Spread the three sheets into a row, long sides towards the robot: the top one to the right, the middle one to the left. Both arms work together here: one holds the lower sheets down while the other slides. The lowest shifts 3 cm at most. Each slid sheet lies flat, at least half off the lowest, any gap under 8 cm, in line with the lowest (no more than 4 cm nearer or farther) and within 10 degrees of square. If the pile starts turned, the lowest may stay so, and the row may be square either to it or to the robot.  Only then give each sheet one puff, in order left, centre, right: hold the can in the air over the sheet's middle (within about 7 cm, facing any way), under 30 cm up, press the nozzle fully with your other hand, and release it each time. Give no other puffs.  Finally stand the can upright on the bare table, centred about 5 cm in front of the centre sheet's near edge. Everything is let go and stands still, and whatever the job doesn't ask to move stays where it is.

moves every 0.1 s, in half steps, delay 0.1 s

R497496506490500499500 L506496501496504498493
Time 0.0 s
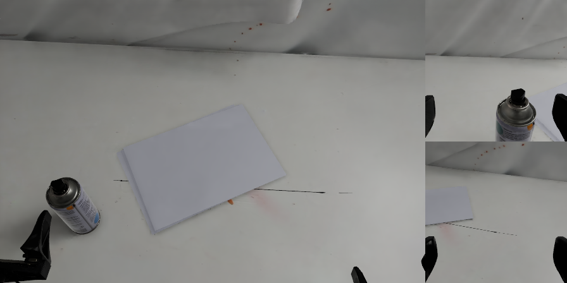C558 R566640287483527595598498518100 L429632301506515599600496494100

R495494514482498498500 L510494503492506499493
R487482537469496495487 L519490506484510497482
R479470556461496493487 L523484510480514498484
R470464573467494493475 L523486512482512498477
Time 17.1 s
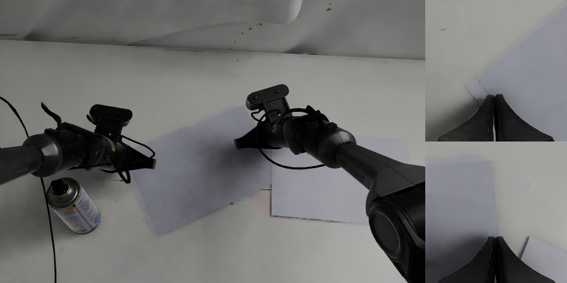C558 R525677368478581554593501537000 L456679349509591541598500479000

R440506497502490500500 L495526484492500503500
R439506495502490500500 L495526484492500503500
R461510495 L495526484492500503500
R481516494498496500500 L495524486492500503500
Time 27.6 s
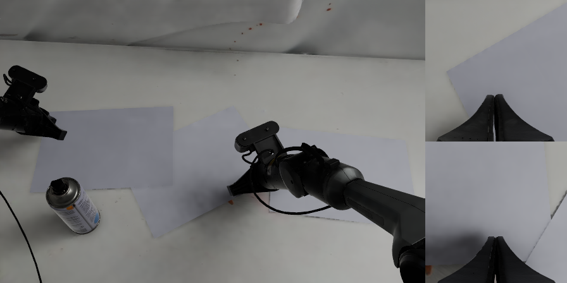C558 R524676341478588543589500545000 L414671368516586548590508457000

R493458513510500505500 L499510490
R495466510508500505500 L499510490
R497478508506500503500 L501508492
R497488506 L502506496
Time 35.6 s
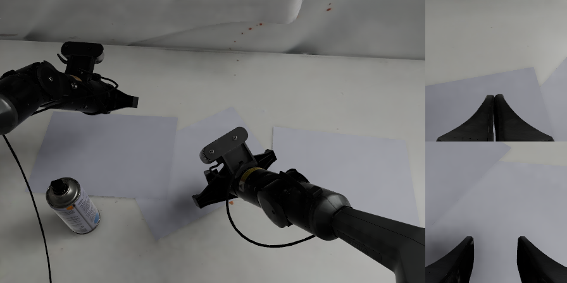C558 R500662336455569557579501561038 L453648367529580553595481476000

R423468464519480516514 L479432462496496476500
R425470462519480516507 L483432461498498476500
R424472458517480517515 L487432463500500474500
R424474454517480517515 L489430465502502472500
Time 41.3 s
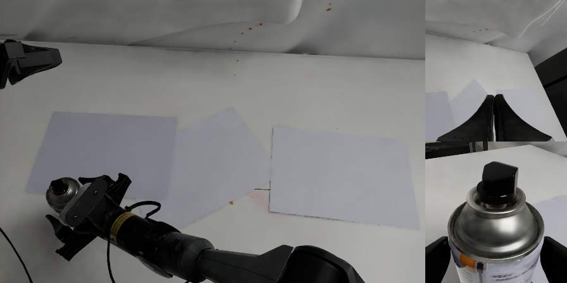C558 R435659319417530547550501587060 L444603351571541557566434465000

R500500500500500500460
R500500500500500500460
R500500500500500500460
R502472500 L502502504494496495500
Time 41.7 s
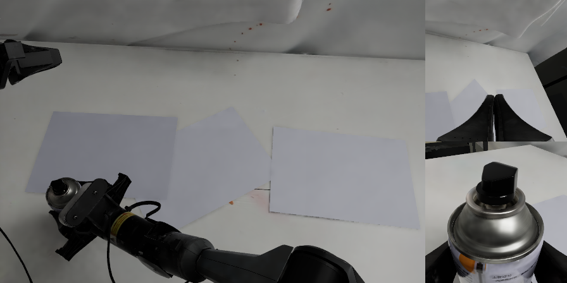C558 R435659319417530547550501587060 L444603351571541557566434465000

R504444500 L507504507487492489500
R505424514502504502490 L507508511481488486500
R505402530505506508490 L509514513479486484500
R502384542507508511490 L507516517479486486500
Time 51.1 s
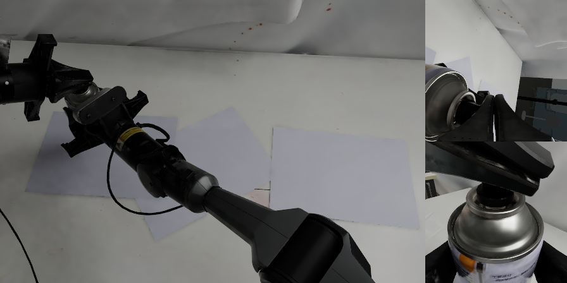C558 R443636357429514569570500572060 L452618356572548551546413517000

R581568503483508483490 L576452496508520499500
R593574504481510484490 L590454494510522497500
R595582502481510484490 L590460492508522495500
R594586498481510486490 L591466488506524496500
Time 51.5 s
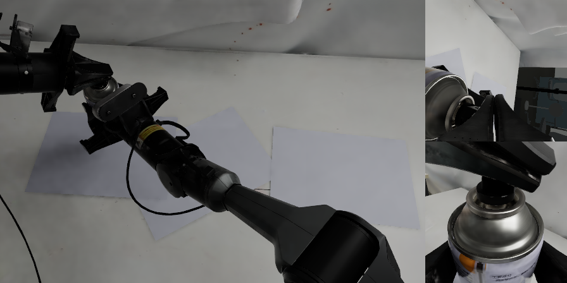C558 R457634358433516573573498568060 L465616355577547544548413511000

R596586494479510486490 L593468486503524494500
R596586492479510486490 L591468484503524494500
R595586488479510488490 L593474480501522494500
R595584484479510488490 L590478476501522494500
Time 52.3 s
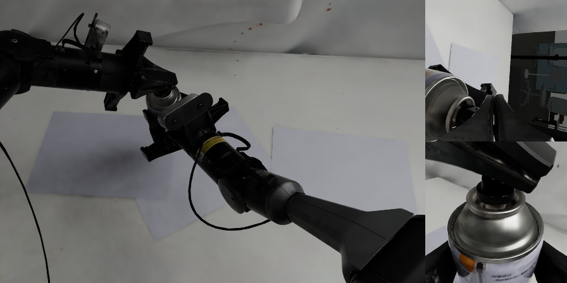C558 R481636354439519577578498562060 L488618352584547527548412504000

R551574486481506492490 L544482480499512494500
R547570488481506492490 L539482483499512494500
R541568490483506491490 L533482483499510494500
R535566491483504491490 L529482484500510496500
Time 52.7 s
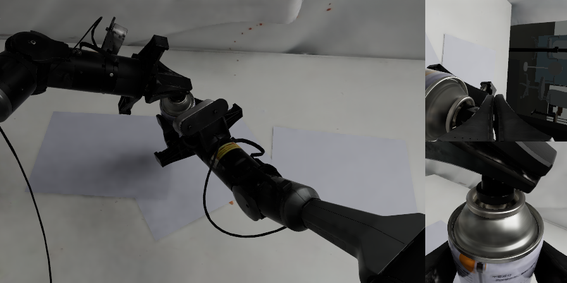C558 R485637352441520578579499561060 L493619350585547523547412504000

R533564491483504493490 L527482484500508496500
R532564493483504493490 L525482486500508496500
R532564493483504493490 L523484486502508496500
R530562493483504493490 L521484488502508496500
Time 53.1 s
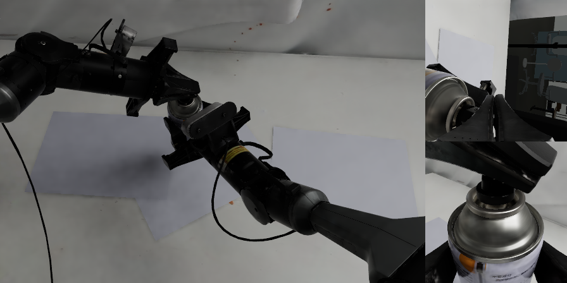C558 R488637351441521578580499560060 L496619349586547521547412504000

R526560494483504493490 L517482489502508496500
R520560496485504493490 L511482491502506496500
R516558497485504493490 L509480491502506498500
R516558499485504493490 L507480489502506498500
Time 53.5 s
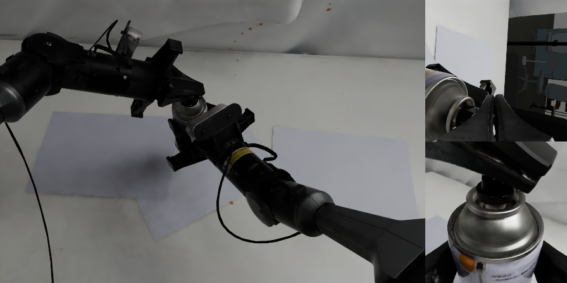C558 R490637351441521578580499560060 L497619349586546520547412504000

R516560497485504493490 L507482489502506498500
R514560497485504493490 L507482489502506498500
R512556497485502493490 L505482492
R510552497485502493490 L503482494
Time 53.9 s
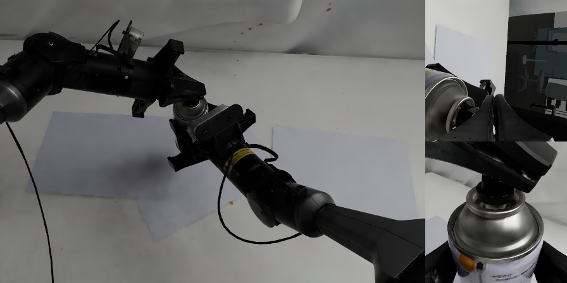C558 R490638351442521578580499560060 L498619348586547519547412503000

R510548497487502493490 L503482494
R506544498489502493490 L504482496
R502540496489500493490 L504482498
R498534494492498495490 L504484498
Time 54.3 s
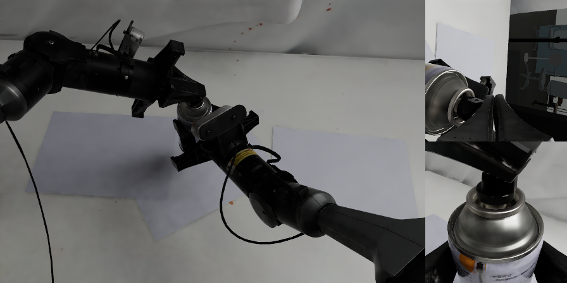C558 R492640352443523579581500558060 L498619348586547518548412503000

R498526494494498495490 L502488498
R498516494 L502490500
R498506496 L502490500
R496500498 L502490500
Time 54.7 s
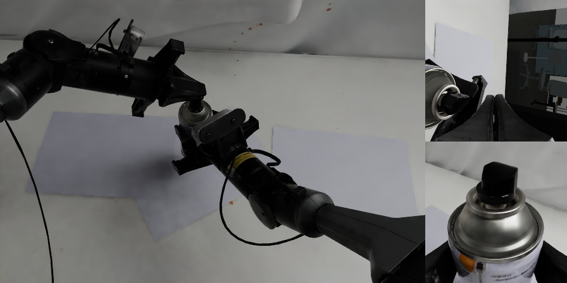C558 R492643351444526578581501558060 L498619348586547518547412502000

R496498498 L500492500
R498498498 L500494498
L500496498
hold
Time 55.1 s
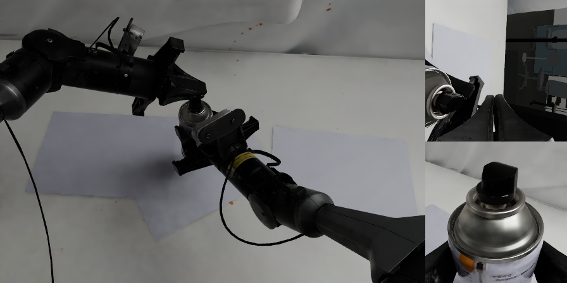C558 R492643351444527578581501558060 L498618348587546518547412502000

hold
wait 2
L500524500
L500542502
L498542502
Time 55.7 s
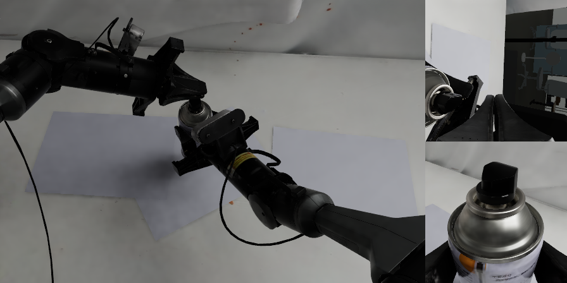C558 R492643351444527578581501558060 L498619347587545518546411501000

L499548506
L499550508
L497552508
L497550508
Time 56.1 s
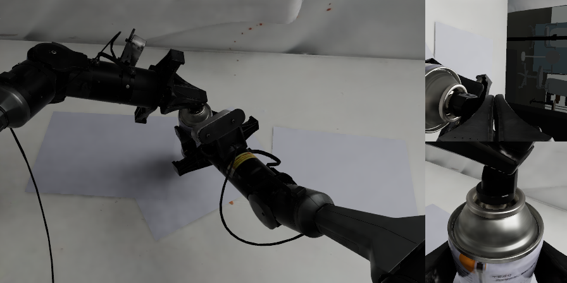C558 R492643351444527578581501558060 L498624347587545518546411500000

L499542506
L497540508
L497544508
R498496500 L495548506496496502500
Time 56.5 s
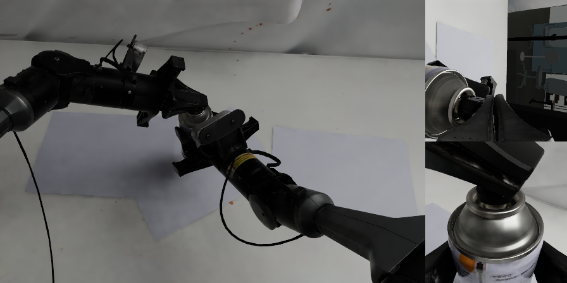C558 R492644351444527578581501558060 L499625347588544518544410499000

R498494500 L495552506494496504500
R498492502 L495548506494498504500
R498490502 L495544506495498506500
R498488502 L493542507495498506500
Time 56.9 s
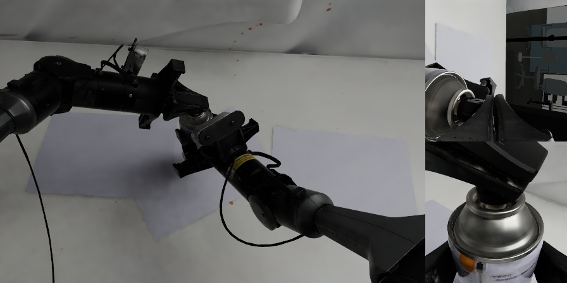C558 R492645351444529578581501558060 L499627348589542518543410499000

R498488502 L492542505493498507500
R500488504 L492542505493498507500
R500488502 L492542505493498507500
R498488502 L492538505495498506500
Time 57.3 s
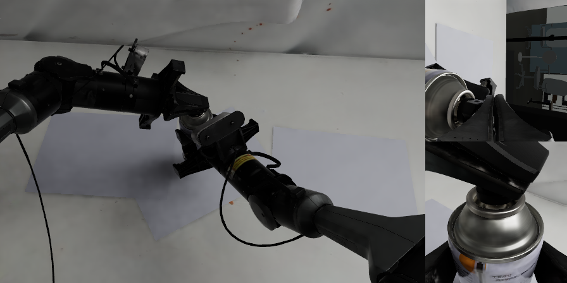C558 R492646351444530577581501558060 L499628348589543518543410499000

R498486502 L492532503495498506500
R498484502 L494524501496498504500
R498482504 L494520501
R498482504504500504490 L494516502
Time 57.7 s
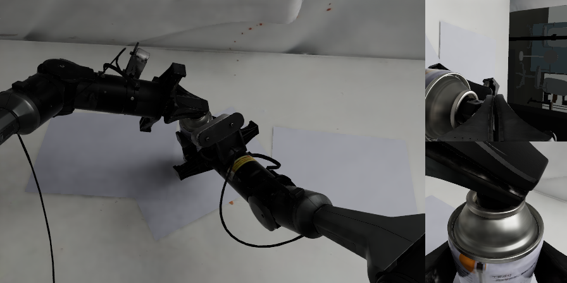C558 R492647350444531577581501559060 L499629347589543518544410501000

R498480504504500504490 L496512502
R498480502504500504490 L496510502
R498480502504500504490 L496512502
R496482502 L496510502
R498484502 L496510502
R498484502 L496510502
R498484502 L496510502
R498486502 L496510502
R498486502 L496510502
R498488502 L496510502
R498488502 L496510502
R498488502 L496510502
R498490502 L496510502
R498490502 L496512502
R498490502 L496512502
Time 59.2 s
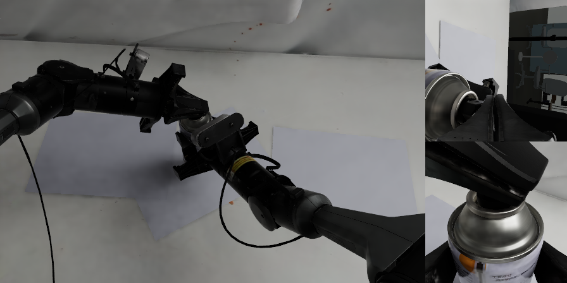C558 R492647350444530577581501558060 L499629348589542518543410501000

R500492502 L496512502
R500494502 L496512502
R500494500 L496512502
R500494500 L496512502
R500494500 L496512502
R500494500 L496512502
R500496500 L496512502
R500496500 L496514502
L496514502
L496514502
L496484500
L496454498
L496432498
R500512500 L498422496
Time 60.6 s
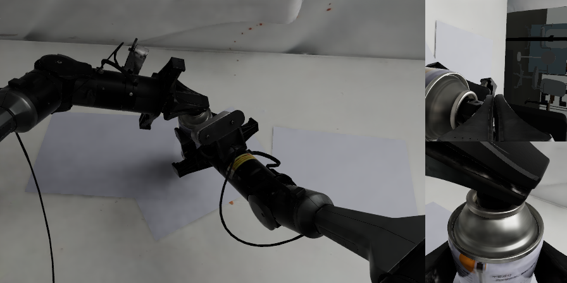C558 R492642351443525578581501559060 L499624348589543518543410503000

R502530498494500495490 L498418496
R532546501489502491490 L524430502505498508500
R561552505489504489490 L553438508505496510500
R587558509487506487490 L577444510507494507500
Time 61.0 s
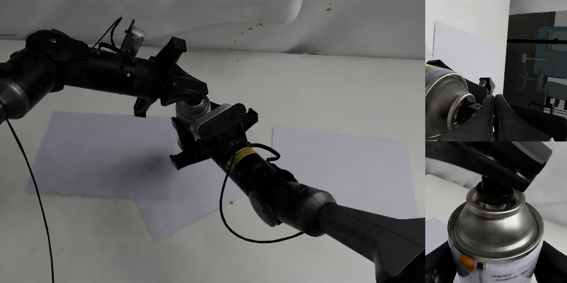C558 R495636353443518580581498559060 L502618350584550519550414505000

R599566508485508487490 L589450509506494505500
R601572506483508487490 L591452508506492503500
R574572500481506490490 L564456503506494501500
R574572496479506490490 L566456498506494498500
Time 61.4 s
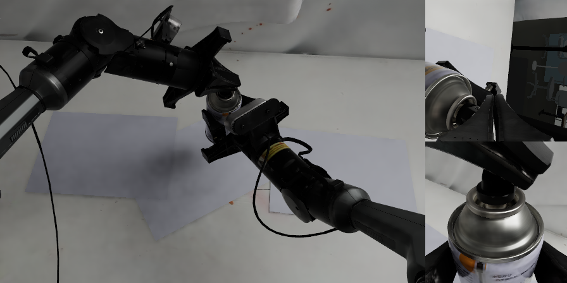C558 R507635355445517582582495556060 L514617352581554523554416507000

R582574493479506490490 L574454496506494496500
R596574494479508490490 L588454497506494496500
R576574494479508492490 L567454490505496494500
R575576490477506492490 L567456486505496494500
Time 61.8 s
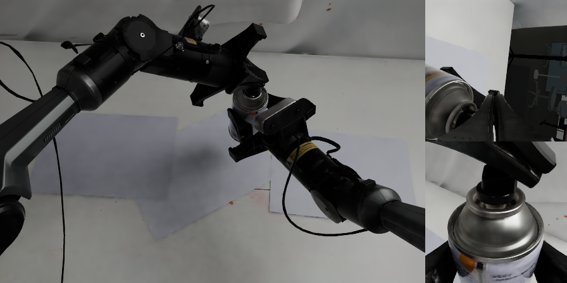C558 R520635355447516583583493555060 L526617354578555528555417509000

R583576487477506492490 L577458481503498492500
R597576486475508492490 L591458480503496490500
R573576486475506492490 L572458476503500490500
R573574482473506494490 L572460472503500488500
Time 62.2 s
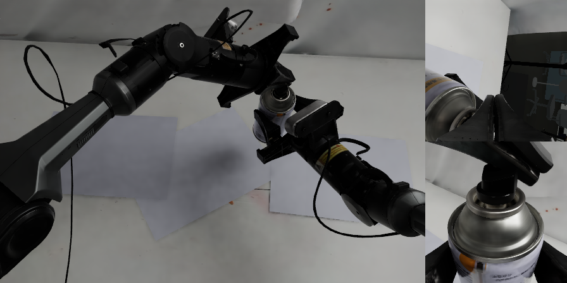C558 R530635355448517583584491554060 L536617354578554532554416511000

R583574479474506496490 L580460467503500488500
R594574476474508496490 L595462462503500486500
R573572480476508496490 L573462464503502490500
R572572478474506498490 L571466460501502488500
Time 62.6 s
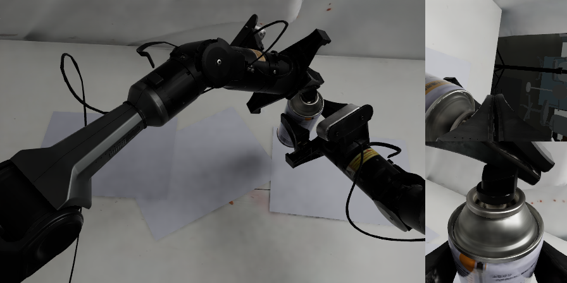C558 R543636352448518584584491554060 L548618353578550536550414512000

R580570475474506498490 L577468457501504486500
R588570472474506500490 L586470453501504484500
R570568476474508500490 L571470456499504488500
R560566477474506500490 L560472455499504490500
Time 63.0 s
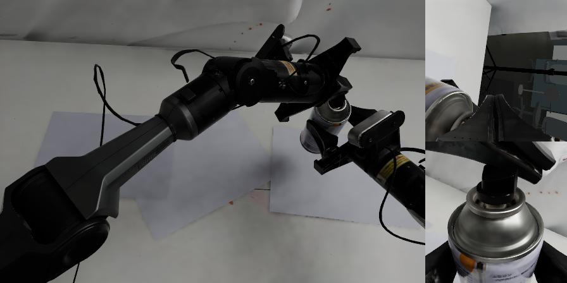C558 R553636350448520583583491555060 L558618350580546538545412512000

R556564479474508502490 L552472455497506490500
R552562480474508502490 L550472456499506490500
R547562482474508502490 L544474456499506490500
R541562485476508502490 L538476457497508492500
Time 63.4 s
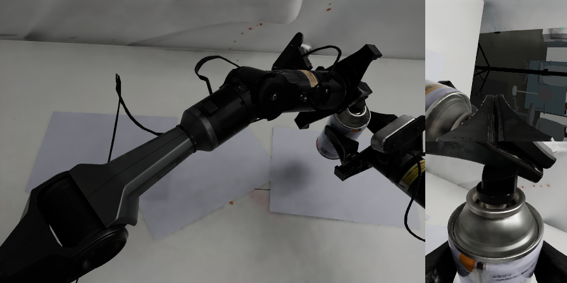C558 R559637347447521582583492556060 L564618349581543539542410511000

R535560487476510504490 L535476459498508494500
R533558487476510504490 L531476459498508494500
R531558489476510504490 L531476459498508494500
R531558489476510504490 L531476459498508494500
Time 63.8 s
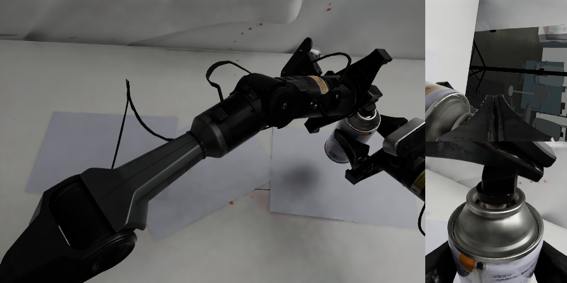C558 R562637346446522581582493556060 L568619347582541539540409511000

R533558489478510504490 L531478459498508494500
R527556492478510504490 L525476462498508496500
R522554494480510504490 L519476462498508496500
R516554497480510504490 L513476465496508498500
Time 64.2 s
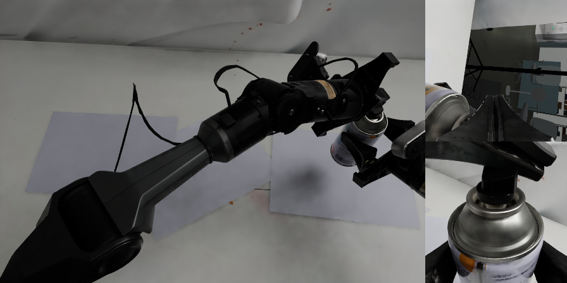C558 R565637345446523581582494556060 L570619347583540539539408511000

R516554497480510504490 L513476467496508498500
R516554497480510504490 L513476465496508498500
R514554497480510504490 L511476465496508498500
R514552497480510504490 L511478467498508498500
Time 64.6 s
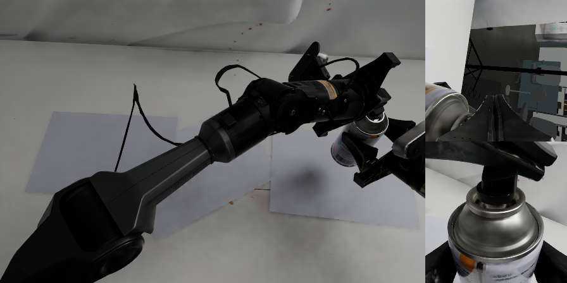C558 R565638345446523581583494556060 L571619345583541538539409512000

R514546499482510502490 L508476475
R512538499486508499490 L503472488
R508530499490504499490 L498468504503498494500
R502520498494502499490 L495468510503496494500
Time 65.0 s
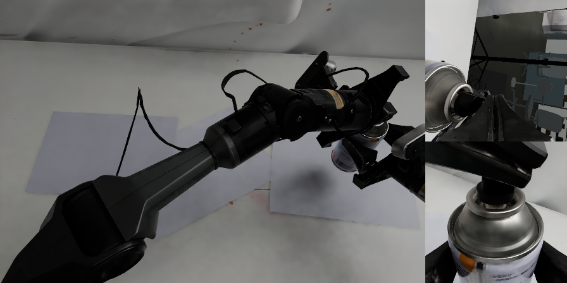C558 R566642345449527582585499553060 L572620341583543534542410512000

R500510498 L495472508503496494500
R500504498 L495482508
L497486506
L497494506
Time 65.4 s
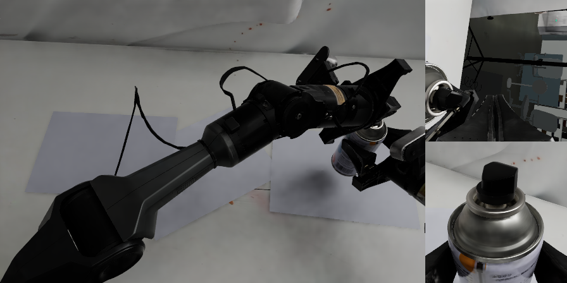C558 R567643345450529582585500552060 L572617341584541535539409511000

L498500504
hold
hold
hold
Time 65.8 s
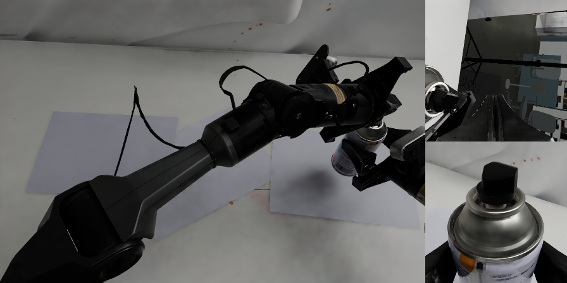C558 R567643345450529582585500552060 L572617342584540536539409511000

hold
L501524506
L503544510
L503542510
L503542508
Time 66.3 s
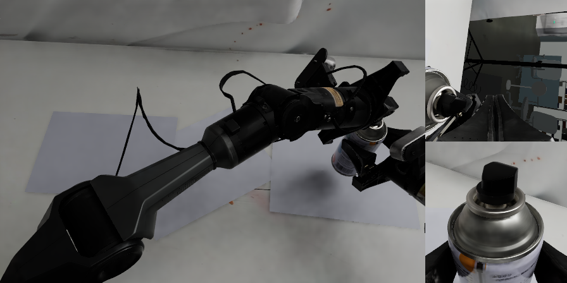C558 R567643345450529582585499552060 L572620342584540536539409510000

L503544508
L502546506
L502544504
L502540504
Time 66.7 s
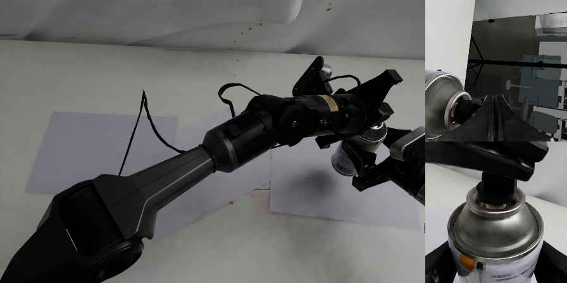C558 R567644345450529582585499552060 L572624343584539536538408510000

L502538504
L502540502
R500496502 L500544502496502504500
R500496502 L500550500495502506500
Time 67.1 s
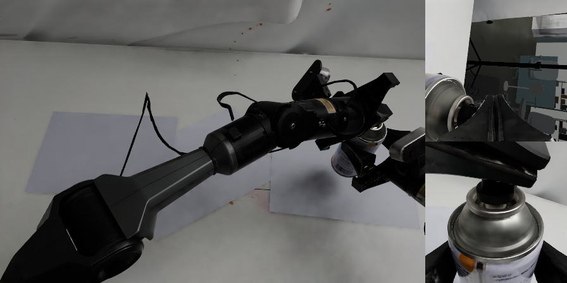C558 R567644344450529581585500552060 L573625343585537537536407509000

R498496500 L500548500495502506500
R498494500 L500546500495502506500
R498494500 L500546500495502506500
R500494502 L500546500495502508500
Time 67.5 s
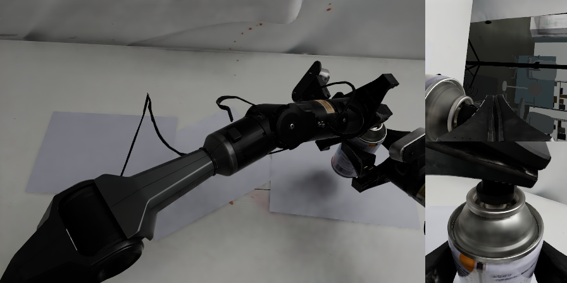C558 R567644344450530581585500552060 L573625343585536537536407508000

R500494500 L498546500495502508500
R500494500 L498546500493502509500
R498496502 L500544498493502507500
R498494500 L500540498495502506500
R498494500 L498538500495502506500
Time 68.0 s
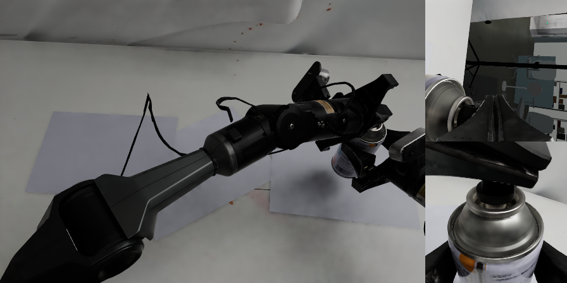C558 R567645344450530581585500552060 L573626343585536537536407509000

R500492502 L498534500497502506500
R498490502 L498528500497500506500
R498490502 L498522500
R498490502 L498520500
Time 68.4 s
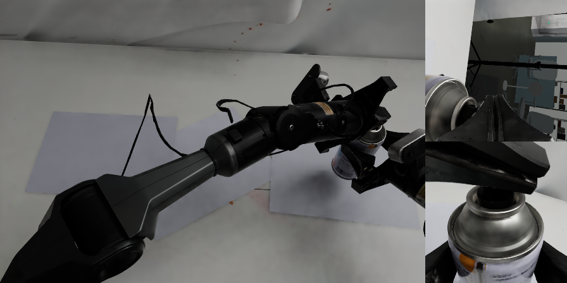C558 R567646344450531581585500552060 L573627343585537537536407510000

R498490502 L500518500
R498490502 L500516500
R498490502 L500516500
R498490502 L500516500
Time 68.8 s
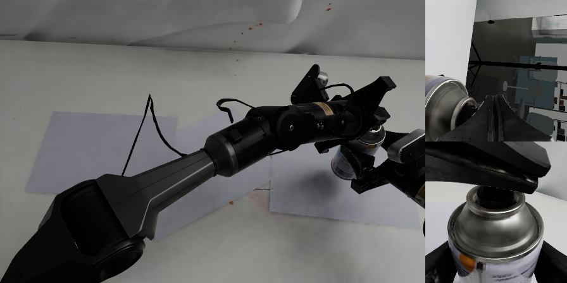C558 R567646344450531581585500552060 L573627344585537537536407511000

R498490502 L500514498
R500492502 L500514498
R500492502 L500516498
R498492502 L500516500
R498492502 L500514500
R500494502 L500514498
R500494502 L500516498
R498494502 L500516500
R498494500 L500516500
R500494500 L500514498
R500494502 L500516498
R498494500 L500516500
R500496500 L500516498
L500516498
L500516498
L500518498
L500516498
L500488498
L500458496
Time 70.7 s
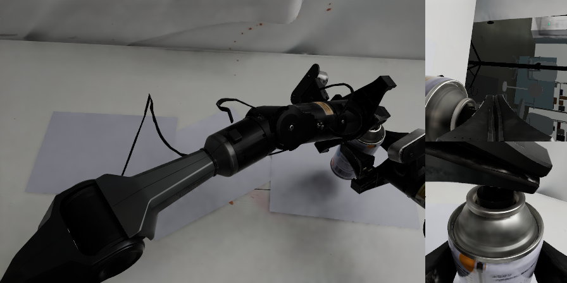C558 R566645344450530581585501553060 L573627344585537537536407510000

L499434494
R504508500 L499418494
R506518498494502497490 L499406492
R479524492492500499490 L492406499503500494500
